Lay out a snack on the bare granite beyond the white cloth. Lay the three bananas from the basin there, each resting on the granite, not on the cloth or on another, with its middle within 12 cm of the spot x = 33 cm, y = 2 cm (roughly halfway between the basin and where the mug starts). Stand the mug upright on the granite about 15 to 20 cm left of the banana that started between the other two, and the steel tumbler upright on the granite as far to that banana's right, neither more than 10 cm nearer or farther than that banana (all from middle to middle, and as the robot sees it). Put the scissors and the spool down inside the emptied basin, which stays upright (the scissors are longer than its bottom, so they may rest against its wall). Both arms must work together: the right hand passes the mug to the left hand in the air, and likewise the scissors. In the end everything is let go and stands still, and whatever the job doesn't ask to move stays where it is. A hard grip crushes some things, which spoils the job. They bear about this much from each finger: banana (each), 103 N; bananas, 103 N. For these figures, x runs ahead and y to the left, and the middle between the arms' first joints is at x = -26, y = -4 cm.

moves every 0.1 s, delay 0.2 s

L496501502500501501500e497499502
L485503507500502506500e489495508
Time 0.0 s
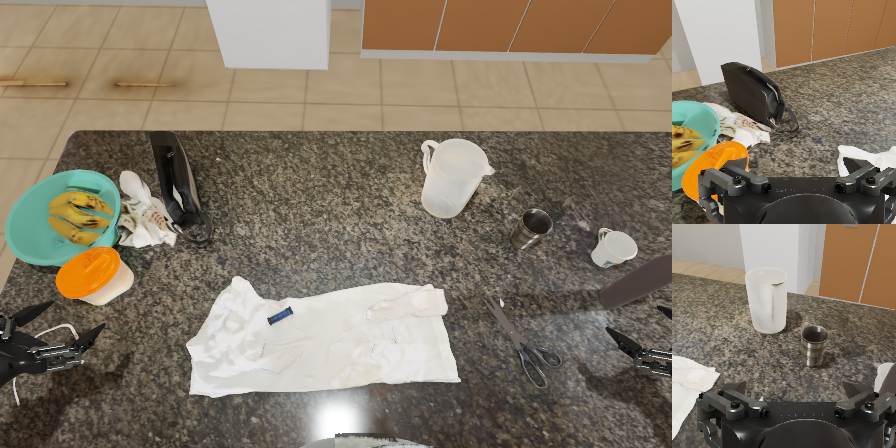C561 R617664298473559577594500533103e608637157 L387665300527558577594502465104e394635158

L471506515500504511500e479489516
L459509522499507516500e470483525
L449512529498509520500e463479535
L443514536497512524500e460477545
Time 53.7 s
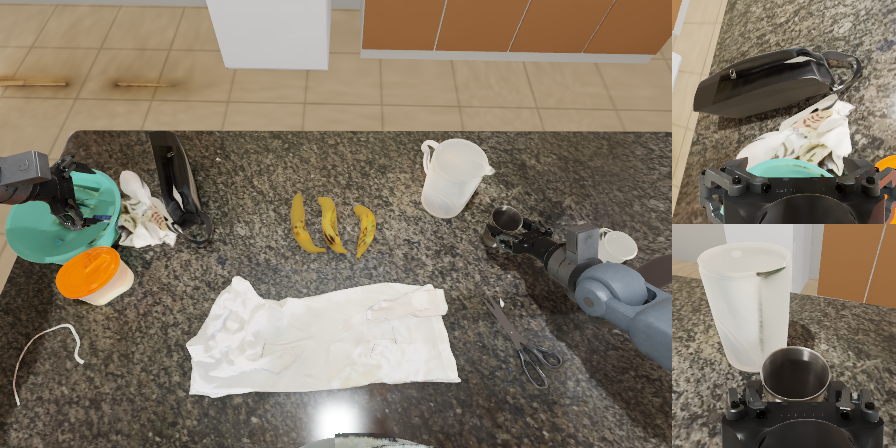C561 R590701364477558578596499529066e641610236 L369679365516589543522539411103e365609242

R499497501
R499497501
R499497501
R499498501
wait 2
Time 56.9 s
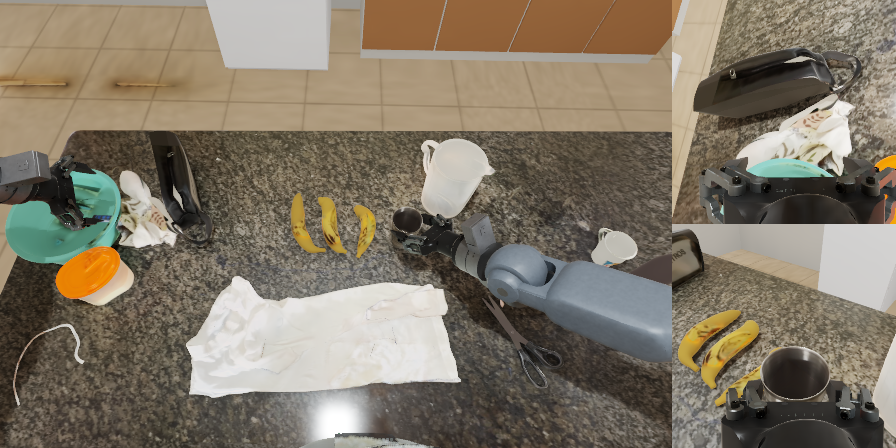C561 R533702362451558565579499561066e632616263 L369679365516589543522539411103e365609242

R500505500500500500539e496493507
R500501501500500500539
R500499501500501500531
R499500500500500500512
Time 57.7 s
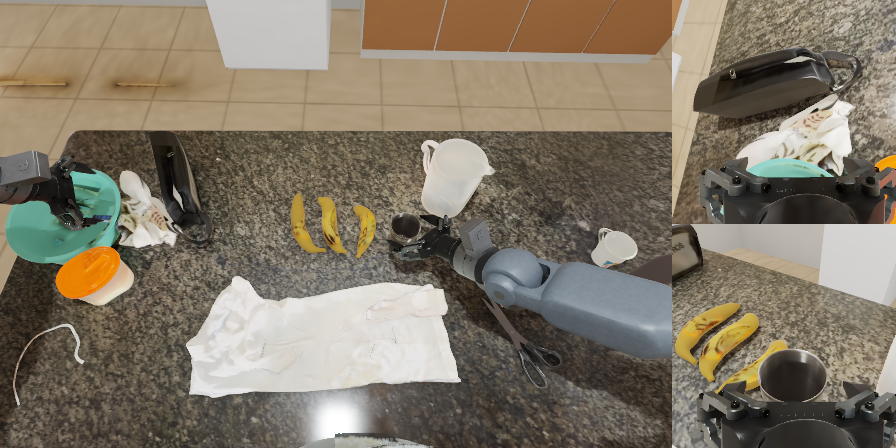C561 R533705362451558565580500561103e631615264 L369679365516589543522539411103e365609242

R502495497
R505490494
R506488493
R505488492
R505488492
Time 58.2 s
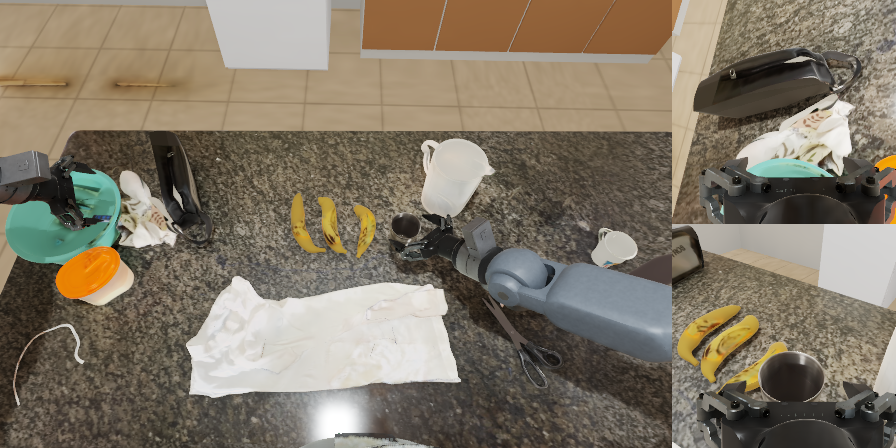C561 R534702361451558565580499561103e632614262 L369679365516589543522539411103e365609242

R505488492
R505488492
R505488492
R503492495
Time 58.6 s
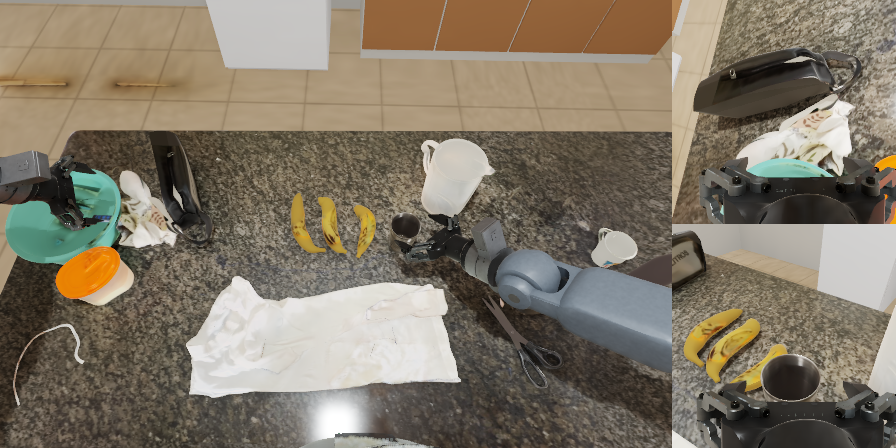C561 R536698358451558565580499561103e634612258 L369679365516589543522539411103e365609242

R500497498
hold
hold
hold
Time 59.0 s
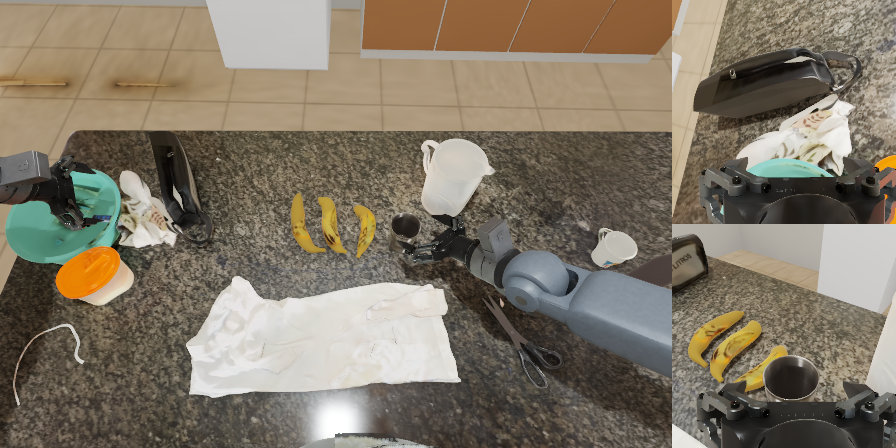C561 R537695356451558565579500561103e635611255 L369679365516589543522539411103e365609242

R501507498498498497500e498497504
R508525496491493491500e492486517
R524540496483488483500e484471529
R552537501479489477500e477457533
R575519506479495475500e474449528
R580499510483501478500e476451519
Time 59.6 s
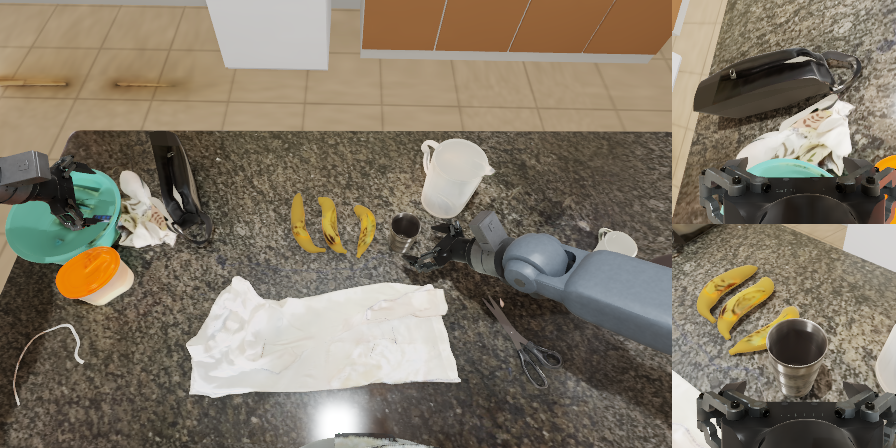C561 R545710352457581541568499573103e630601263 L369679365516589543522539411103e365609242

R558489511491503486500e483466509
R528492508497502494500e493485503
R508499501
hold
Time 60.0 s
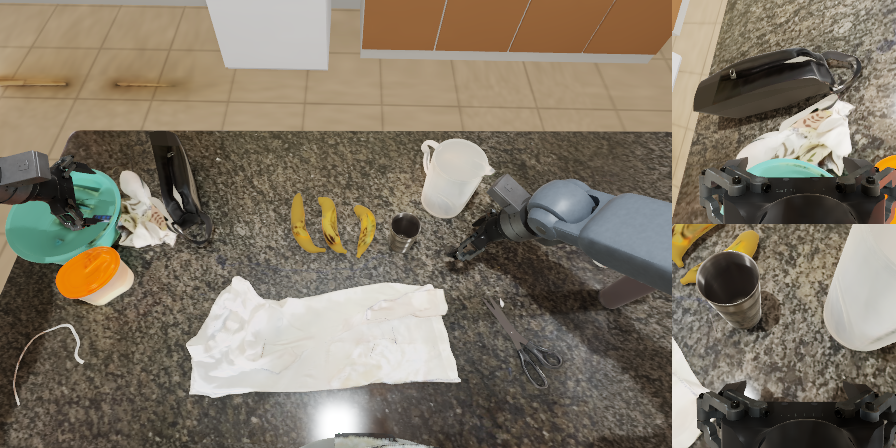C561 R567709355476593527569497573103e623588270 L369679365516589543522539411103e365609242

hold
hold
R506501502e500500501
R522502508499501498500e500501501
R544503515498502497500e500502502
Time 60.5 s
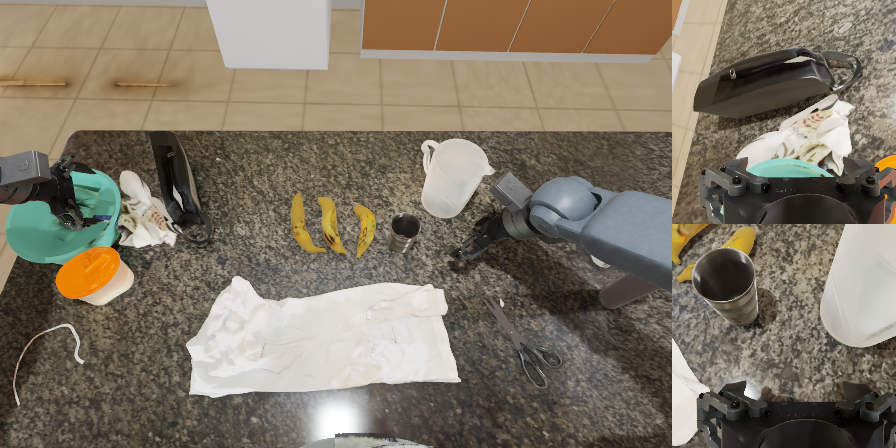C561 R568709355476593527569497573103e623587270 L369679365516589543522539411103e365609242

R566503519496504495500e500503502
R586501518495506494500e500505502
R599496514494507493500e500505502
R607491505493508492500e500505502
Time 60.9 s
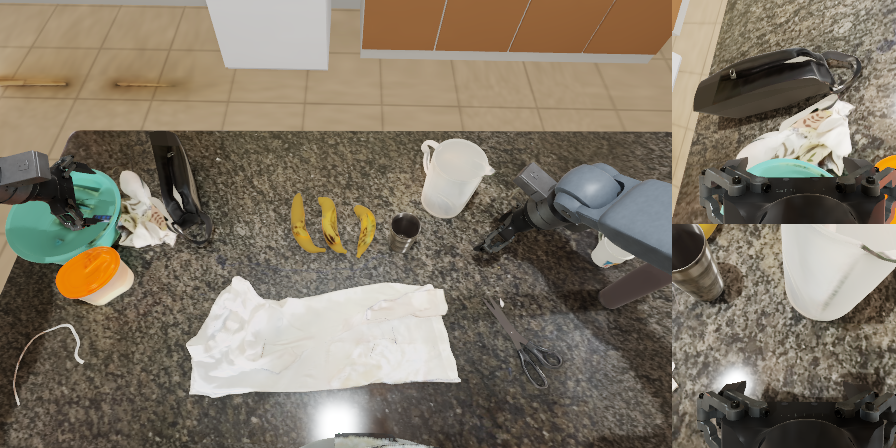C561 R587710359481596522570498571103e623588270 L369679365516589543522539411103e365609242

R610486496492509491500e500505502
R604481488491510491500e501506502
R594477482491510492500e501506502
R578476480493510494500e501504501
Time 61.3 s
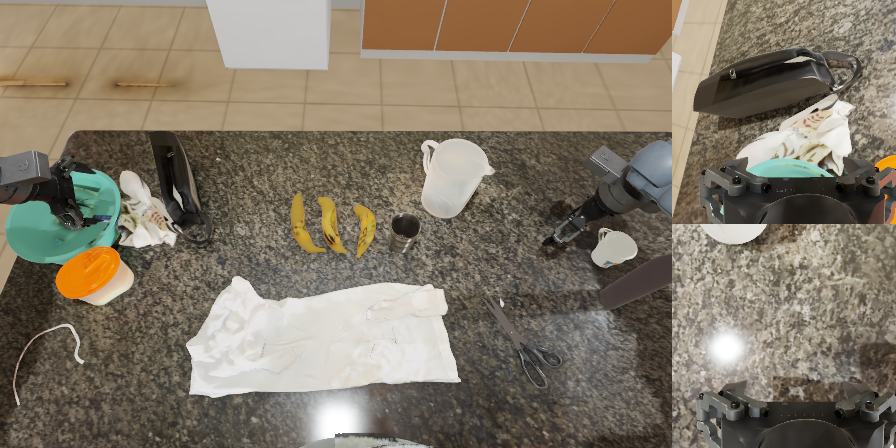C561 R628706358493599511576498565103e623590271 L369679365516589543522539411103e365609242

R558479482495508495500e501502500
R535487488497505497500e500501500
R514495496e500501500
R504500499
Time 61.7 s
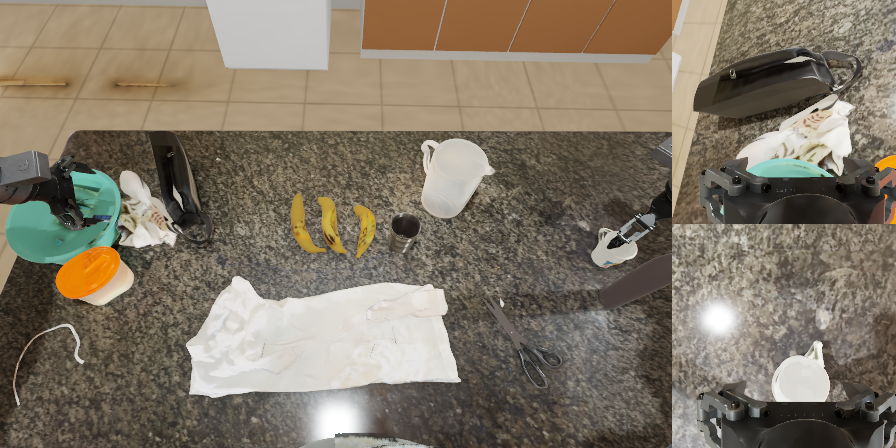C561 R655697351502600501583498556103e623591271 L369679365516589543522539411103e365609242

hold
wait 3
R499506500
R499512500
R499515500
